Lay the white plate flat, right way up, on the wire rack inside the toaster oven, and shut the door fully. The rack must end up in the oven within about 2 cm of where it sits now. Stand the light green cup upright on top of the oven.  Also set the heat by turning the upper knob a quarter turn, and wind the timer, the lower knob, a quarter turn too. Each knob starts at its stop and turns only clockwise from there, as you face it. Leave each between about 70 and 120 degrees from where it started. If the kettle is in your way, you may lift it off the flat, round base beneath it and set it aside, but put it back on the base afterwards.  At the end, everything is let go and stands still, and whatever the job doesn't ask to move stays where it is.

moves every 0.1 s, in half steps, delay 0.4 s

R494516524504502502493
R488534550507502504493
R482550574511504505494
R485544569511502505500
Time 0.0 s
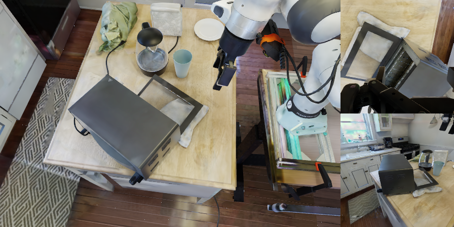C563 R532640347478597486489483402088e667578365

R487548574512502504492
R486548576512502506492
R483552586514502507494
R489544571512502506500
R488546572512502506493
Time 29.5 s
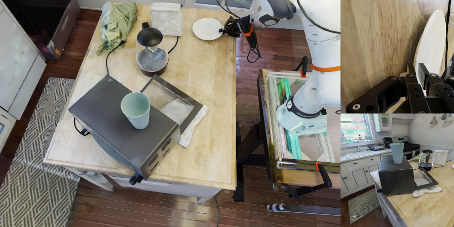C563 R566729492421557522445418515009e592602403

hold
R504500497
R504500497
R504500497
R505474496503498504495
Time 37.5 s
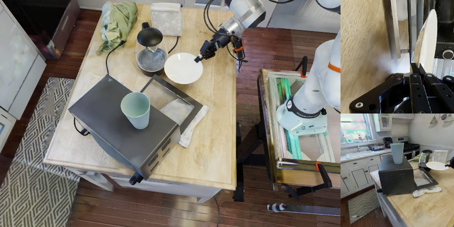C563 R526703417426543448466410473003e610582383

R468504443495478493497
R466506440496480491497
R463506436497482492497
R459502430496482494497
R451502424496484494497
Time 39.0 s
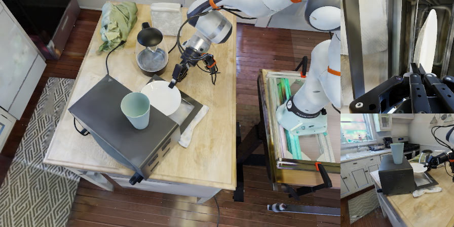C563 R498700380444542428476409465003e599585375

R452514440501504494497
R451520437501502494497
R450522436502502492497
R450522436502502492497
R453524442502502492497
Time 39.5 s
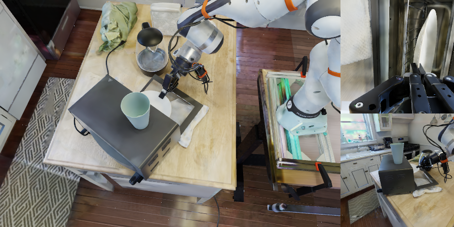C563 R488700367444542428476409465003e596587370

R465522458501502494497
R472522468501504494497
R477522475501504494497
R480522478501504494497
R482520477501502494497
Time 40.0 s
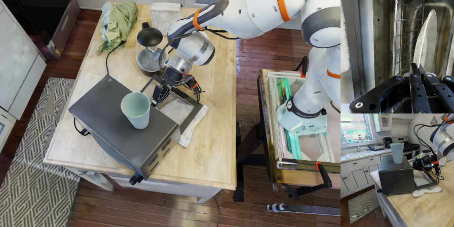C563 R479701354445542428476409465003e592589366

R485518481502502492497
R489522486502502492497
R492526489501502494497
R496530491501502494497
R497534492501502494497
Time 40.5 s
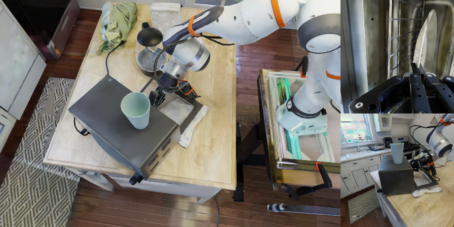C563 R475702350444542428476409466003e589591364

R499530493503502495497
R499522493
R500516496
R500512496
R502512496
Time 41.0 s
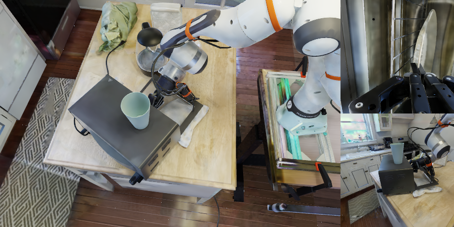C563 R473705348445542428475409466003e588593363

R502512496
R502512496
R502508496
R503506499
hold
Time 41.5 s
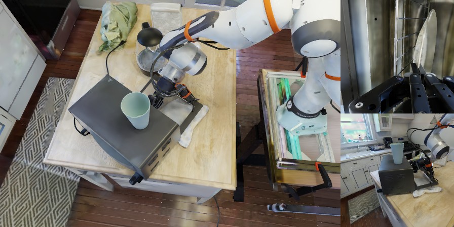C563 R473706348445543429474410466003e587594363

hold
hold
R500496500499502497514
R500492500501500498508
R500490500500500500515
R504492502501500498506
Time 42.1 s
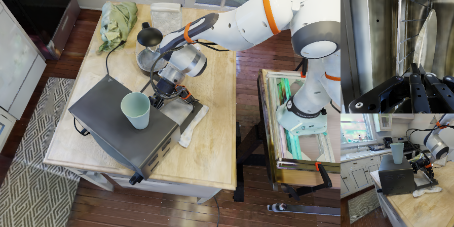C563 R473707347445544429474410465003e587594362

R515488514501500498506
R527488527
R542480542
R556474549
R572468557
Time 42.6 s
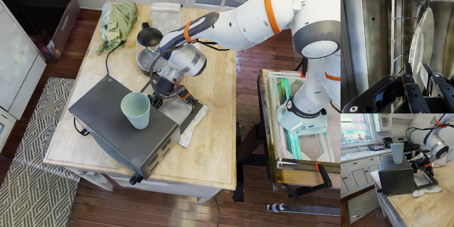C563 R472706348444543429473410466020e587593362

R583464562
R586462560495496502500
R599468548495498502500
R609476538495500502500
R617482526496500503500
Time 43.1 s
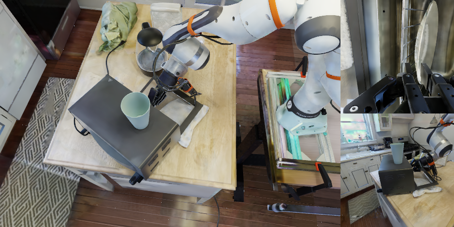C563 R476705357443546432471411464019e590591364

R594482510
R597484504498500504493
R600490502500502504493
R612496505501506503495
R591494506501504503500
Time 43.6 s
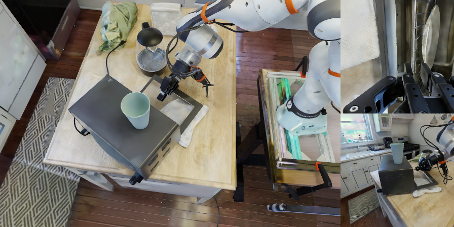C563 R487704368442547434468412465019e596587369

R592490509502506505500
R596490511502508505500
R605494513503512504500
R583490509502508505500
R586488508501510507493
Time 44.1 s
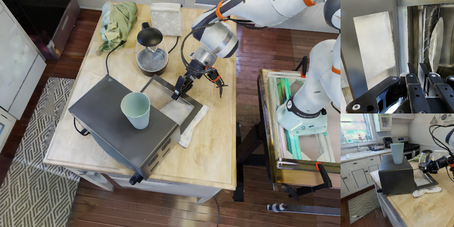C563 R503705371440548436465412467012e606582371

R589490510503510508493
R601494513504512506495
R580490510504510506500
R580488510503510508500
R585488510503512508500
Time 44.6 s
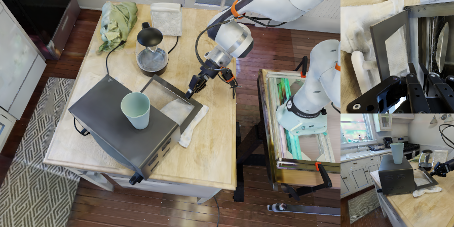C563 R516707373437549440462413469011e614579374

R595494512504512506490
R577490508503510508495
R557512498503508508500
R543536491503508508500
R531542489504506506500
